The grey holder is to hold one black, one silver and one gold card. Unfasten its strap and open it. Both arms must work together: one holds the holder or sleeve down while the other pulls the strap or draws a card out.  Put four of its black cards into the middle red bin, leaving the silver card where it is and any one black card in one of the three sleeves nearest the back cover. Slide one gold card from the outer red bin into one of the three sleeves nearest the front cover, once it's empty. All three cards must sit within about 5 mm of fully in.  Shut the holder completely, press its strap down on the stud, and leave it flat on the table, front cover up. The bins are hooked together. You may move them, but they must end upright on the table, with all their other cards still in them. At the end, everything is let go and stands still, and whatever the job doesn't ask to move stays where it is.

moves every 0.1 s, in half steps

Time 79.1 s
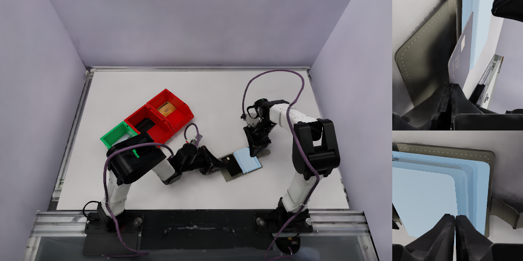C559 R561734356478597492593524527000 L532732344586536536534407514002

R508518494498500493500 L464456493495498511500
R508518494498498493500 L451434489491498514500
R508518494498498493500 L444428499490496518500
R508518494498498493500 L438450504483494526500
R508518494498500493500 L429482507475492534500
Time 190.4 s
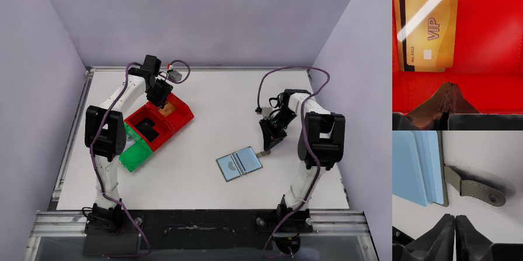C559 R574729360464592484586539531000 L469718406537588530572494431000

L516478530511506497500
L509476524511506497500
L507472523511504497500
L507470523511504497500
L506470523511504497500
L506472523511504497500
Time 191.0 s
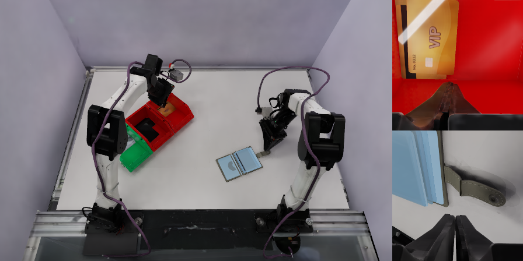C559 R574729360464592484586539531000 L470718407537588531572494431000

L505476518509504497500
L503484511507504498500
L503492505
L501496503
L502496501
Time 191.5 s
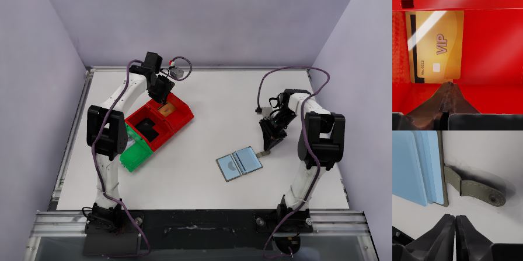C559 R574729360464592484586539531000 L470716409538586534570497429000

hold
hold
hold
L499506504496484499500
L496512511493468502500
L493520517491454503500
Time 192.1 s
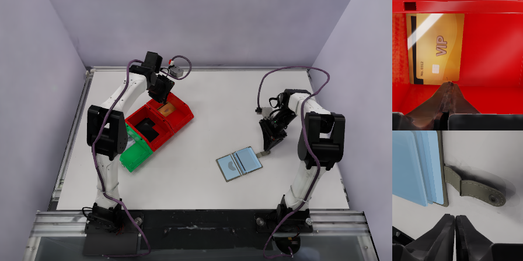C559 R574729360464592484586539531000 L470715410537586535574496433000

L489528522489446507500
L486536517485440508500
L485538516484438510500
L483536514482436509500
L480536511482436511500
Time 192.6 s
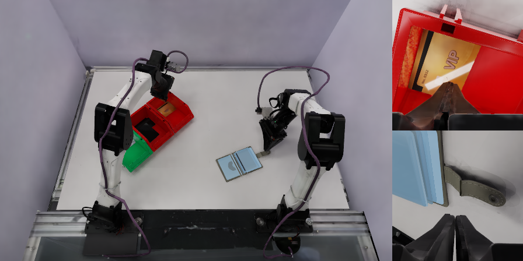C559 R574729360464592484586539531000 L470719416524588540590494458000

L479538506482436511500
L479540502479436512500
L479548493482448511500
L481556488484460510500
L481562480486472510500
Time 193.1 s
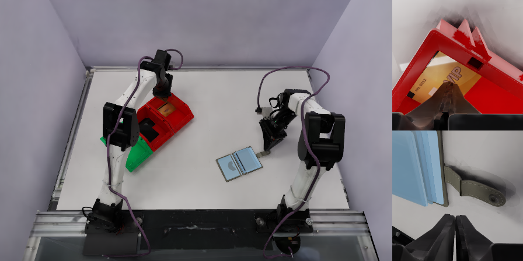C559 R574729360464592484586539531000 L470724420513591540598494483000

L485564481489482509500
L486562483491486510500
L488560486493490508500
L488554490495492509500
L490546491495492509500
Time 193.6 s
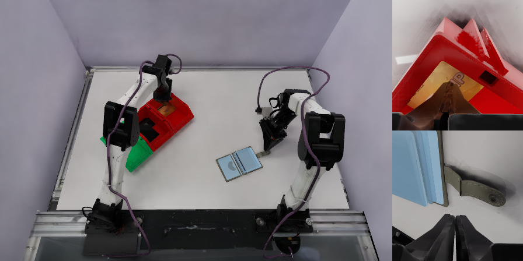C559 R574729360464592484586539531000 L469730419510592538599494487000

L490540491495492509500
L490540491495492509500
L489544488493492508500
L488550484493492508500
L488554484491492508500
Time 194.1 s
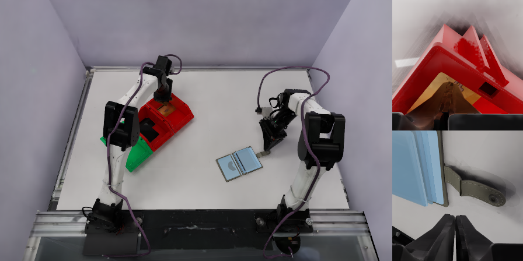C559 R574729360464592484586539531000 L469732419510591539599494488000

L488552484491494508500
L490540486493494508500
L490536486493494508500
L488536484493494508500
L488536484493494508500
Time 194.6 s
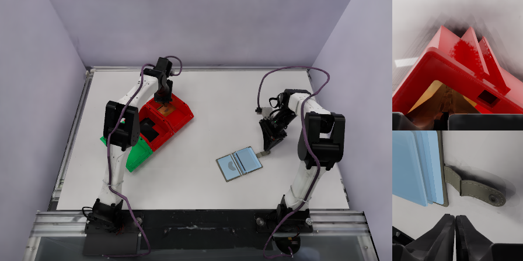C559 R574729360464592484586539531000 L470734419510591539599494488000

L486536483493494508500
L488530486493494508500
L488518492496494507500
L491514495496496505500
L491514495497496503500
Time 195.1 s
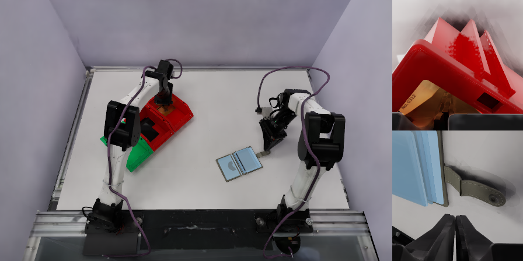C559 R574729360464592484586539531000 L469736418508592538599496489000

L493514496
L493512496
L494512494
L495512494
L495512494
L497512495
L497512495
L498512493
L498512493
L500512494
L498512493
L498510493
L498512493
L504506489
L507502483
L511504478
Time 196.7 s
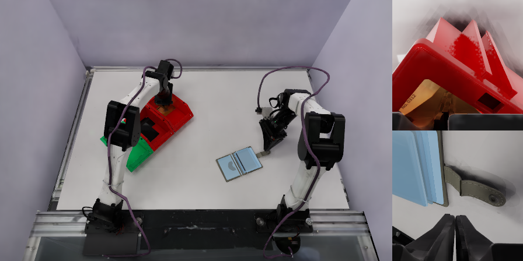C559 R574729360464592484586539531000 L469736418506592539600497491000

L512504474
L518504470
L521504467492502500500
L525504462490502499500
L528504456489502496500
